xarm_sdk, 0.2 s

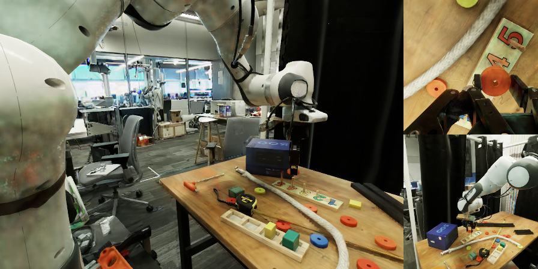R 684 -24 89, 0 -1 -100, 92 40 0, 35. Camera 34 -300 355, 64 74 -21, 75 -66 -3
arm.set_servo_cartesian([684.0, -24.1, 88.9, 179.9, 0.4, 113.6])
arm.set_gripper_position(363)

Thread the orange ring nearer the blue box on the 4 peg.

arm.set_servo_cartesian([695.9, -21.2, 76.1, 180.1, -0.1, 110.5])
arm.set_gripper_position(4)
